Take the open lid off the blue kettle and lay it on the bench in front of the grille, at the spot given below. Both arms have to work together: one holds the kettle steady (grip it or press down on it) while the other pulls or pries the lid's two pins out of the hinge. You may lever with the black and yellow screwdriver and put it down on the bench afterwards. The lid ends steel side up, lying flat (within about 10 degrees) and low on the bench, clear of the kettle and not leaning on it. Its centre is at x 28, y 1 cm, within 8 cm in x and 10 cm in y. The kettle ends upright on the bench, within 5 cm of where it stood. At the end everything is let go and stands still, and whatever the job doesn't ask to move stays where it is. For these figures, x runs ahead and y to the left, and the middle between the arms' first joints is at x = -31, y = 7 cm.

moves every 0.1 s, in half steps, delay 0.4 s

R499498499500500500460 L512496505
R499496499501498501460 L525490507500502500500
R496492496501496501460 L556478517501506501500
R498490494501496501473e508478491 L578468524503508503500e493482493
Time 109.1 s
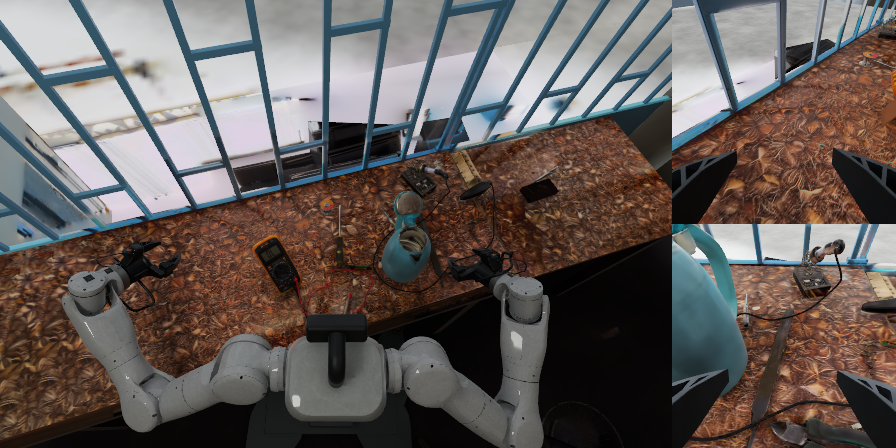C563 R604777365466559573592504540089e613762244 L377772367542556572587499450090e391763259

R496484493504494502485e508474488 L606458532504512504500e489476497
R496482490504492502495 L617460532500514506500
R492476488503490503500 L625456536502514506500
R491472487504488504500 L624450537505514506500
R488468487507486505500 L627450534505512506500
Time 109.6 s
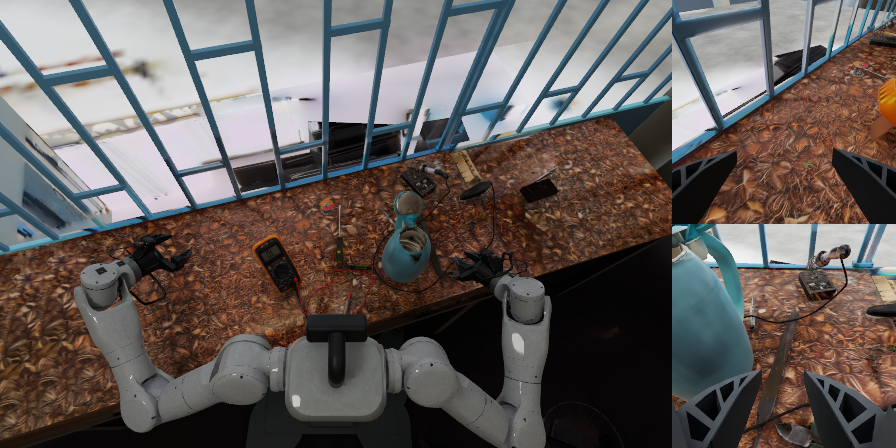C563 R603775364463557573590505542034e613760243 L389766372544555571585501447090e391762260

R490468485507486505500 L630452532505510506500
R488466487507484505500e509478498 L633454526507510505500e482466546
R485466489507482505500e511476503 L632454525507508505500e477448547
R485470492507482505500 L632466519504506507500
R486470496508482506500 L634468515504504507500
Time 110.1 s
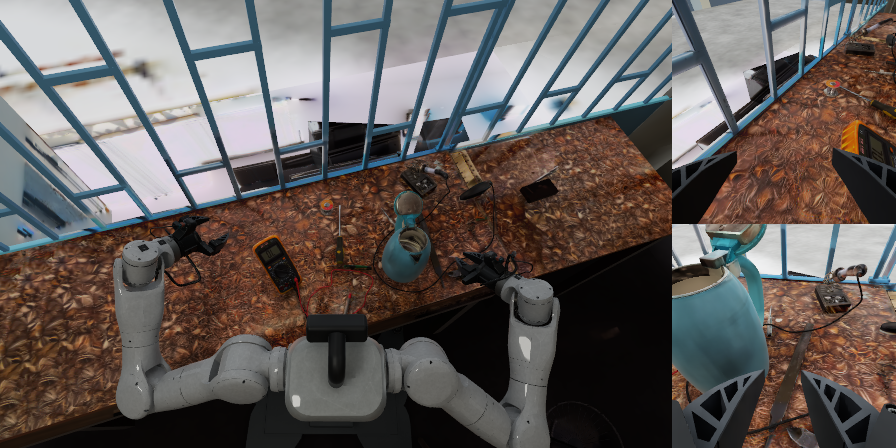C563 R600769360453553571585506552031e614757242 L420756380548556568580504440090e388758267

R486472499508482506500 L634468512505502506500e474308528
R486472502508480506500 L633466511507500507500e507182507
R484474503508480506500 L634496507499496514500e550184533
R483476505507482507500 L639506505498492515500e588242566
R483478505507482507500 L650506503499494514500e609306590
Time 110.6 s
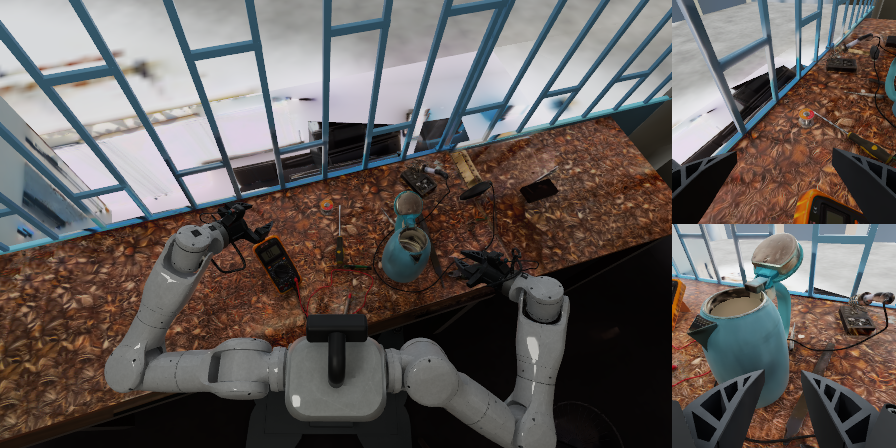C563 R596761358439546565575506566031e616754244 L453746386551553568577508437090e385742280

R483478505508480506500 L647510497499500514500
R484480506508480506500 L636504500501498510500
R483482507508482506500 L637496501502496509500
R484486509505482506500 L639500497502492509500
R485488510505482506500e517470528 L642500494502490509500
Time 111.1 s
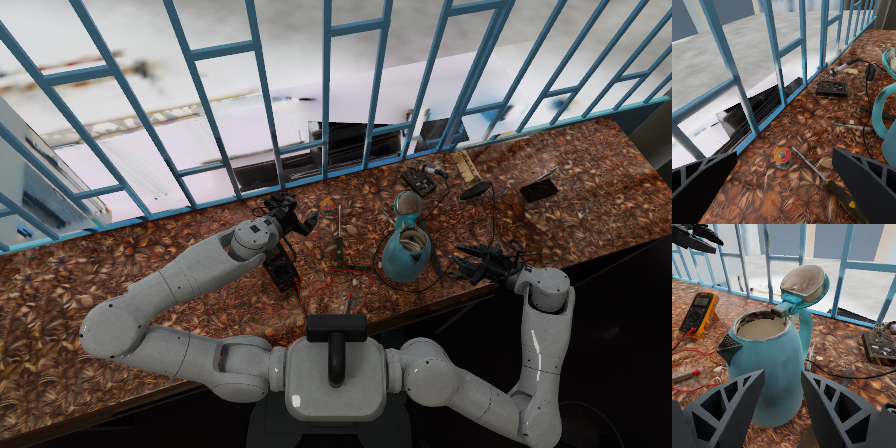C563 R591755358426538556562505578031e620751250 L486739389545551573580513441090e398688291

R487492512505486503500e514470525 L644504487501488507500
R488498511503488503500 L644504487502484506500
R491496508504488504500 L644510482504480507500e661508549
R493498507503490503500 L644512479504480507500e662530546
R493496507503492503500 L632518477501482504500
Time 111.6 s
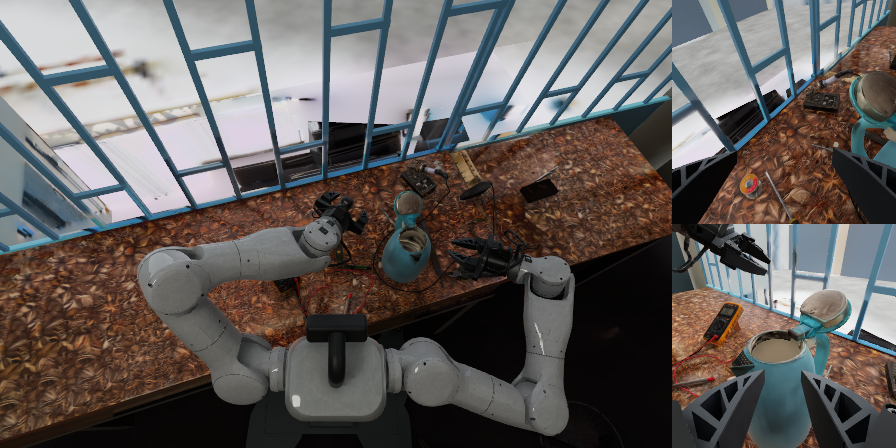C563 R587751360416530546548502587031e623747256 L520737390535552578584519449090e430671308

R494496505503494503500 L616516480501484504500
R498498504 L580510485501488501500e585548523
R499498501500498500500 L554508489501494501500e548546530
L524512494
L510508496
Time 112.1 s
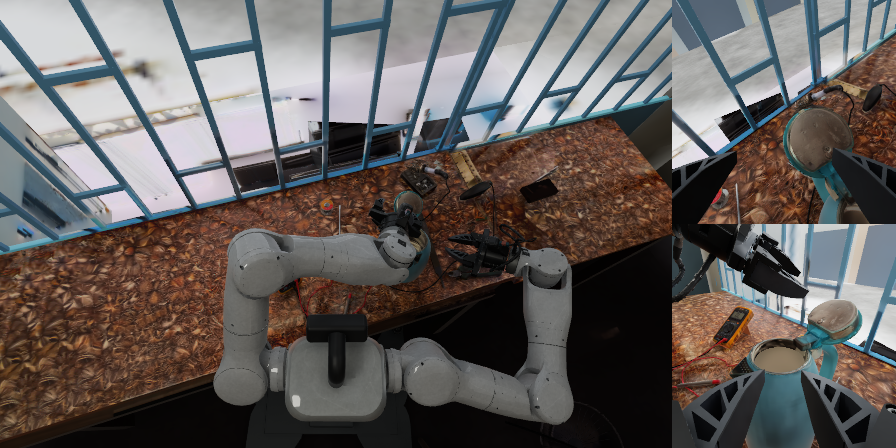C563 R585750362412526539541500591031e625743261 L552738387517551584591524467090e467673317

hold
hold
hold
R488502505 L501504507
R477504510 L501510513
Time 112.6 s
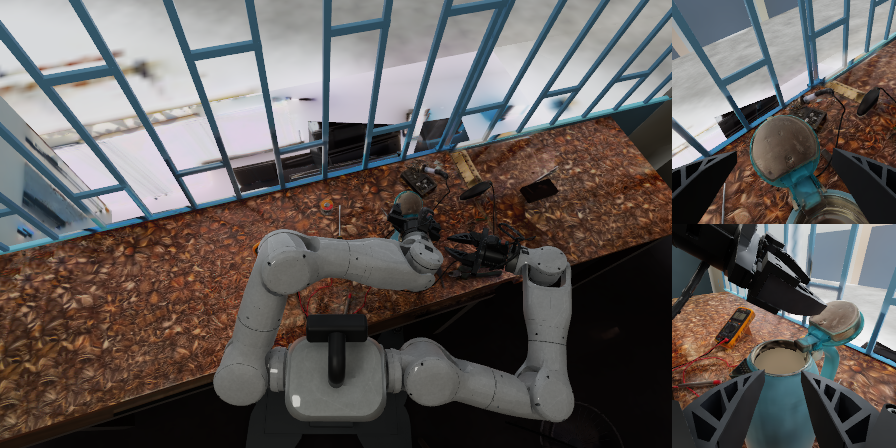C563 R584750362411526538540500592031e625743262 L561739385513550585592525471090e478679320

R451510517 L501522526500502500500
R432514523500502500500 L503530537e495532534
R431522519 L499532535e495534537
R440528516 L498538525497502500500
R463532509 L496530520
R480534502 L495526518
R494528500 L496520514
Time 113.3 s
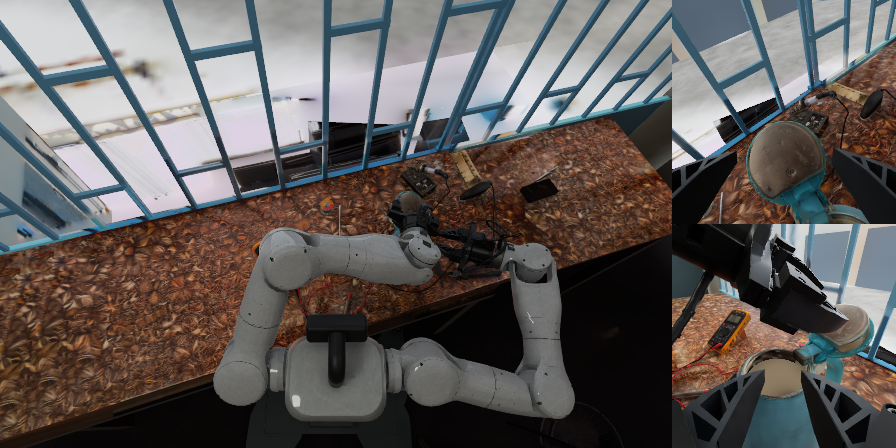C563 R575751367412526540541500591031e626742263 L562742391514549586592525470090e478683324

R497520500 L497516511e498518515
R500510500 L500510503e498514513
R500506500 L500508500
R500504500 L499500501499498499460
R500504500 L499498501499498499460
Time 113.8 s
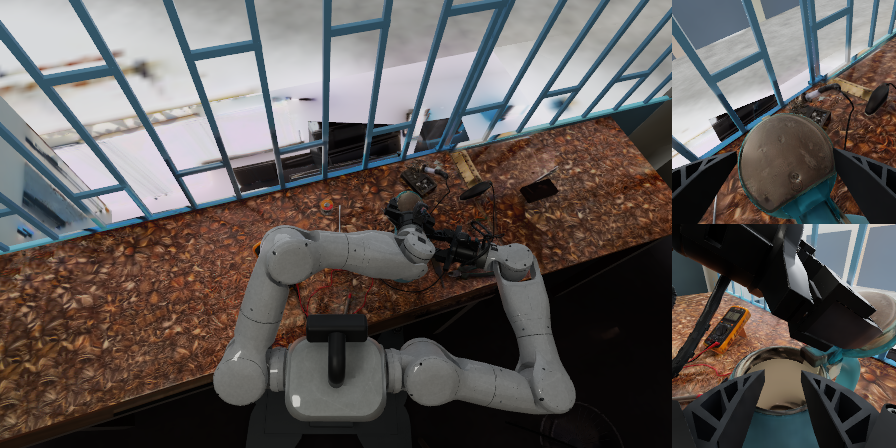C563 R568758369412526539540500591031e626741265 L561748395515550586592525469090e478687327

R500504500 L499498501500500500460
R500504500 L500498500500500500460
L500498500500500500460
hold
hold
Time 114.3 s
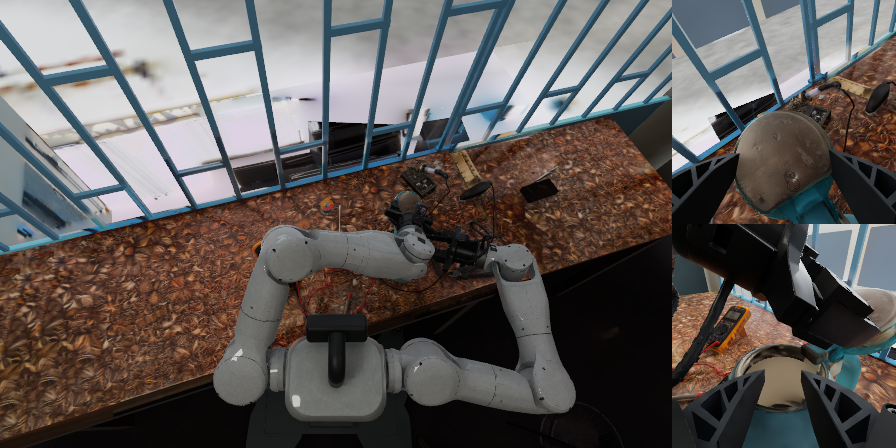C563 R568758369412526539540500592031e626741265 L561750395515550585592525469078e478689329

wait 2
R500504500
R500508500
R500506500
R501504499
R501504499
R501504499
R501504499
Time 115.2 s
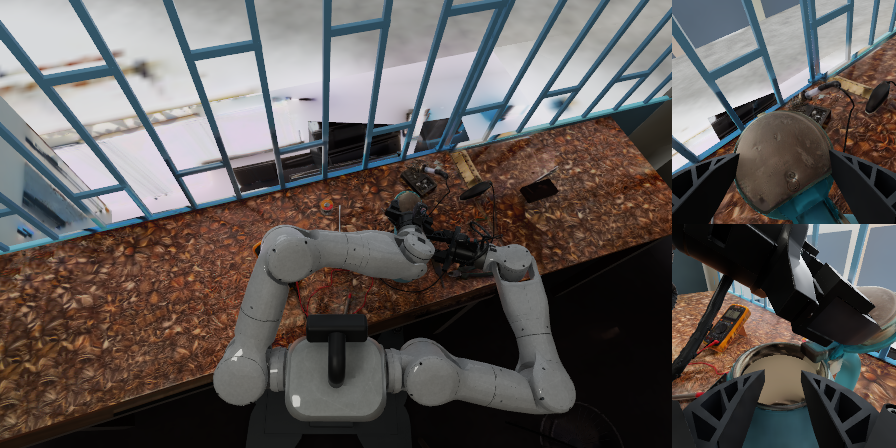C563 R568759369412526539540500592031e626741265 L561750395515550585592525469078e478689329

R501504499
R500504500
hold
hold
R501504499
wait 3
R500506500 L499502501496500498490
R500508500 L500504503492500499490
R500508500 L500504506486500499490
R501508499 L498506507482500498490
R501508499 L497508508476498497490
R501508499 L497510508473498497490
R501508499 L498512510475500496490
R501508499 L498514510475500496490
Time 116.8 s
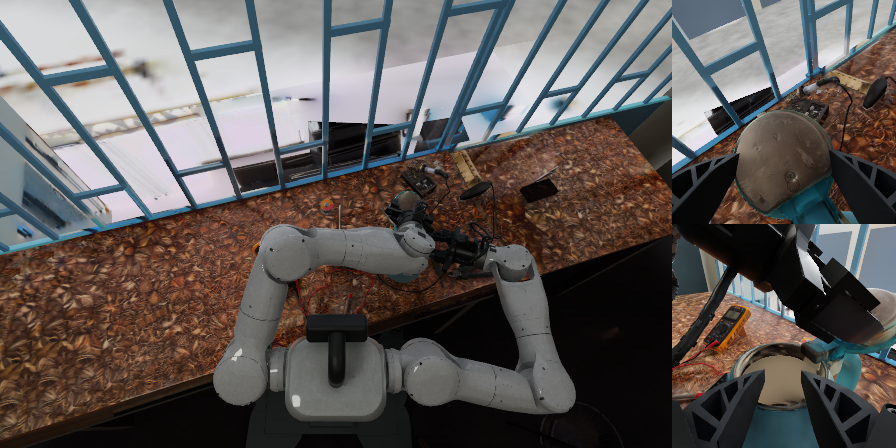C563 R568759369411525539540500592031e626741265 L561750396515556581592522467078e477689330

R501508499 L498516507476498497490
R501508499 L497516505476498497490e499526517
R501508499 L499506501486500499490e498520513
R501508499 L499498501494498500490
R501508499 L501482499
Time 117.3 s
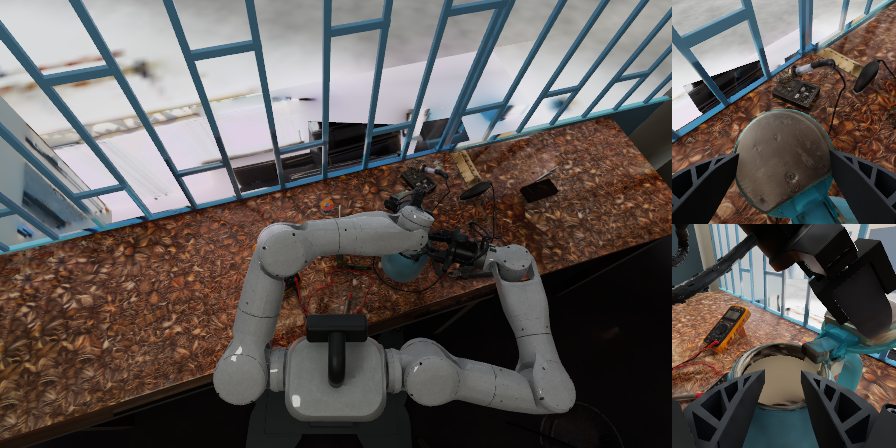C563 R568759369411525539540500592031e626741265 L561751397517572568592513463079e474691332

R501508499 L501468499
R501508499 L503464497
R501508499 L501466499
R501508499 L501480499
R501508499 L503492497
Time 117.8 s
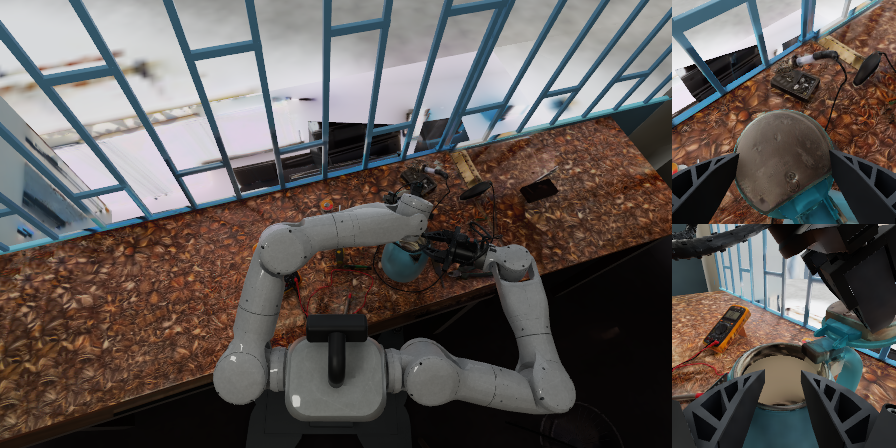C563 R568759369411525539540500592031e626741265 L560750398517577562593509464079e474694334

R501508499 L503502497
R501508499 L503502497
R501508499
R501508499
R501508499
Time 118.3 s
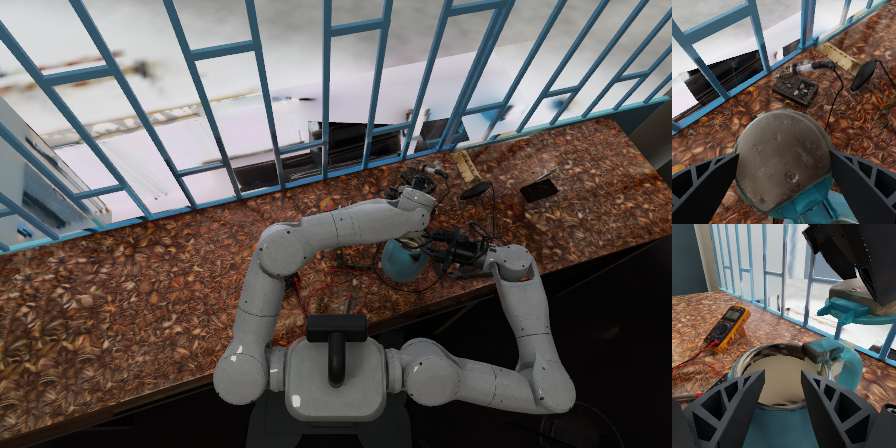C563 R568759369411525539540500592031e626741265 L560744398517577562593509464079e474692333

R501508499
R501508499
R501508499
R501508499
R501508499
R501508499
R501496499 L490500509499502499490
R504486499 L482500519497504500490
R517468493 L456502544494506500490
R530450489 L438508560490508498490
R553450482506502500500 L423542573489506497490
R571464474506502500500 L423574573490506498490e449524524
R578474473 L430606562487506501490e460532522
R574474475 L434612556490506501490
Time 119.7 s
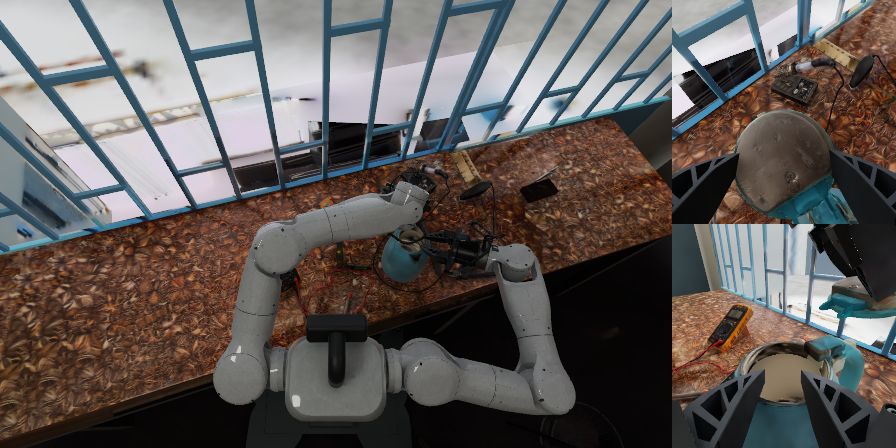C563 R570757367411527538540502592031e626742264 L556745402520579558590508458079e470693334

R552478483 L440616553490506501490
R535482491 L439620552489506499490
R516486497 L443618548490506498490
R508488501 L444616545492504499490e499548514
R503490500 L461608529493502501490e511536509
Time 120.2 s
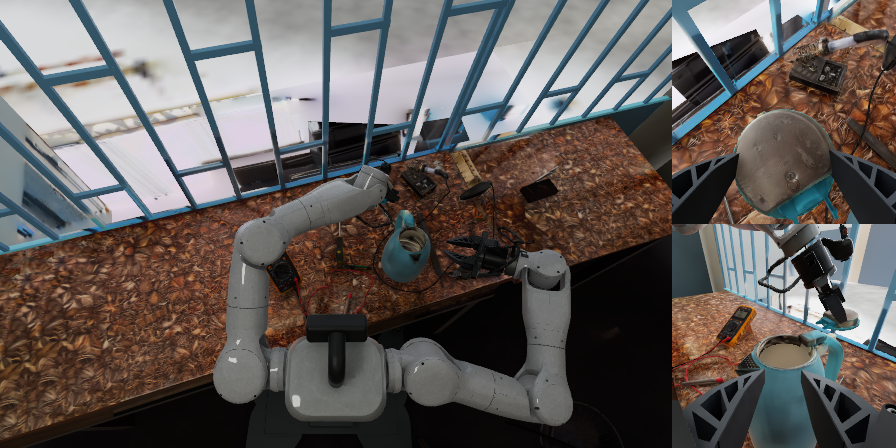C563 R585751360412527539540502591031e625744260 L541764418525583551587504451079e460700340

R501490501e501486499 L478594517
R501490501e503486497 L497574500
R501492501 L499560496
R500494500 L500538497
R500496500 L500528497e517498498
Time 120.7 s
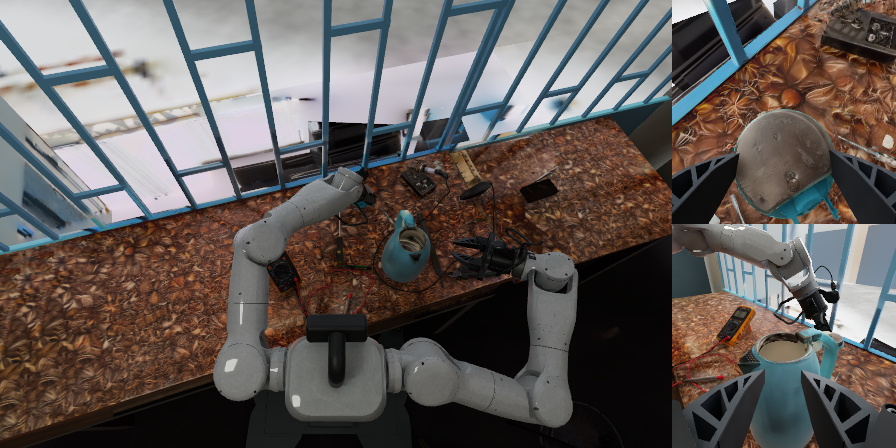C563 R589750359412526539541501591031e625744260 L529790429528585545585500447078e458712344

L501516499e516492497
hold
L500496503
hold
hold
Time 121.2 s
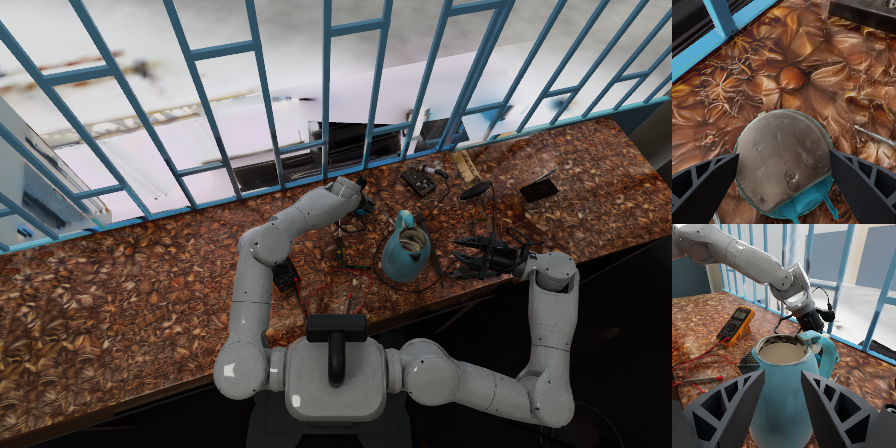C563 R589749359412526539541500591031e625743259 L529802428528586543585500447078e460717345

hold
hold
L500500500500500500514
L500500500500500500513
L500500500500500500511
hold
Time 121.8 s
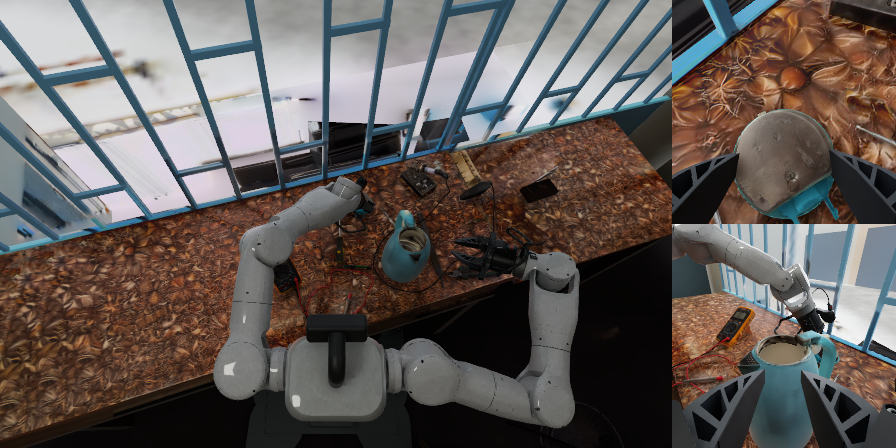C563 R589749359412526539541500591031e625743259 L529801429527586544585500447078e461716345

hold
hold
hold
L499490499
L499480499
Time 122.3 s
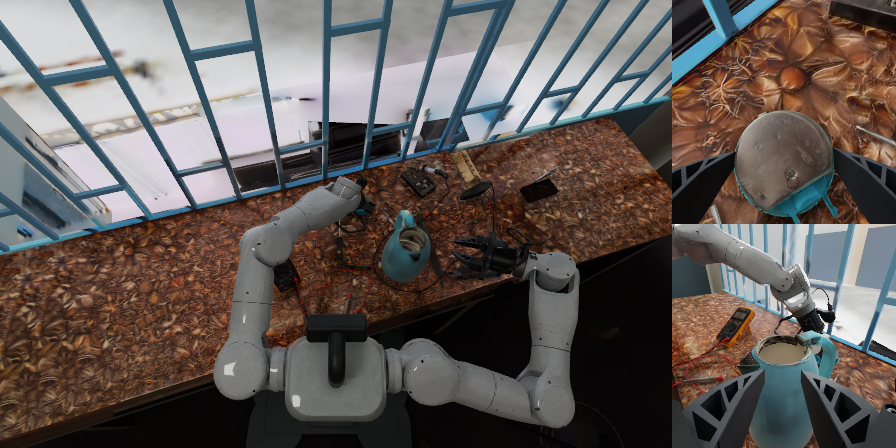C563 R589749359412526539541500591031e625743259 L529801429527586544585500447089e461716345

L497462497
L496446496
L489430488e484442485
L483420481e474432480
L477418480
L479422479
L487444485
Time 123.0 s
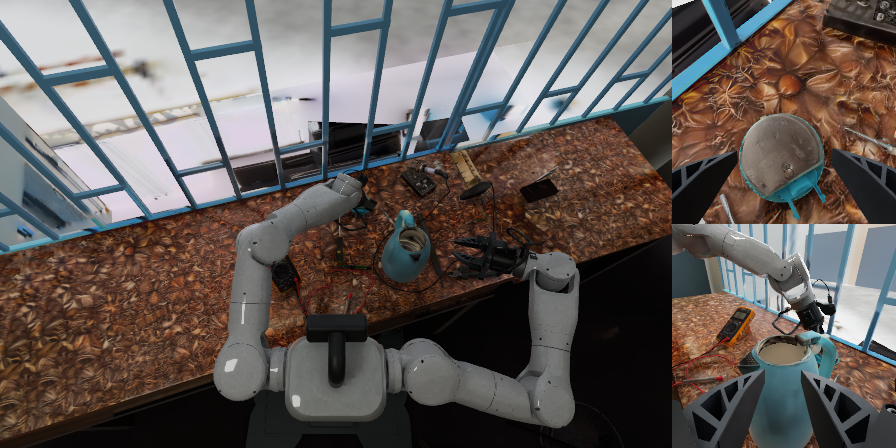C563 R589749359412526539541500591031e625743259 L529794427528586543584500446089e459710344

L492462491
L495484494
L499494499
hold
hold
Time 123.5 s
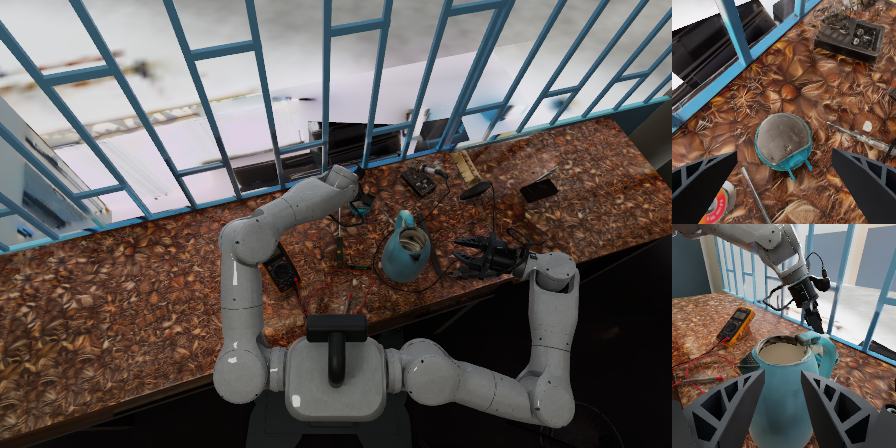C563 R589749359412526539541500591031e625743259 L525778422527586544585500447089e453698340

hold
hold
hold
hold
hold
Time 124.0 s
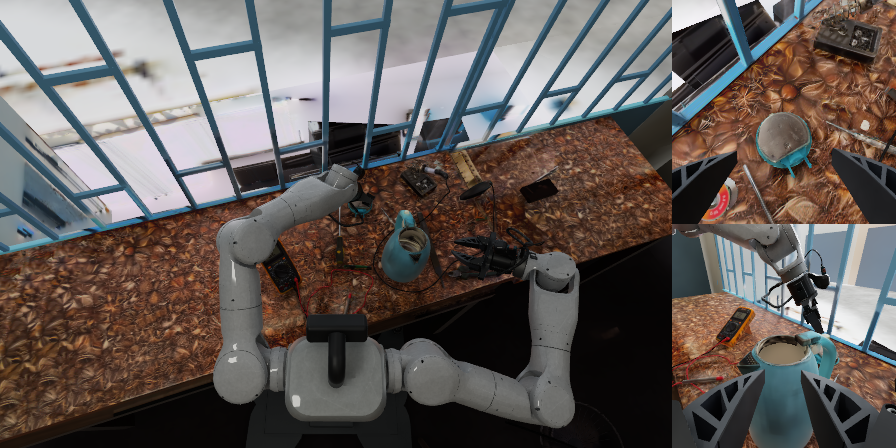C563 R589749359412526539541500591031e625743259 L525776422527586544584500447089e452697339

hold
hold
hold
hold
hold
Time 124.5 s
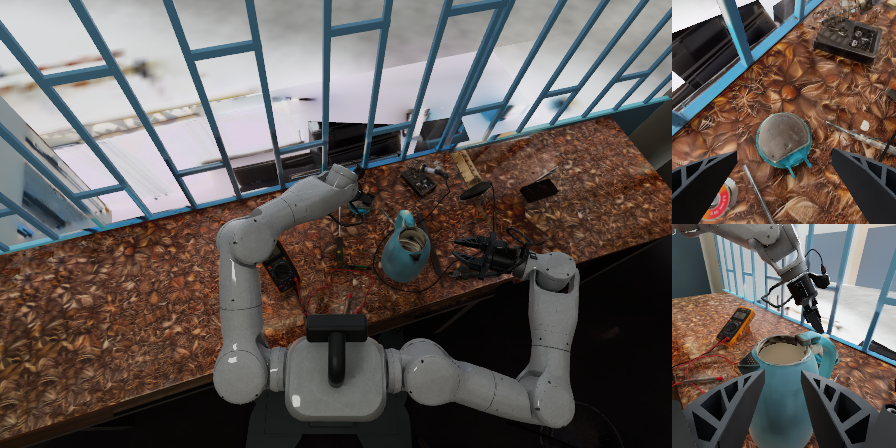C563 R589749359412526539541500591031e625743259 L525776422527586544585500447089e452697339

done
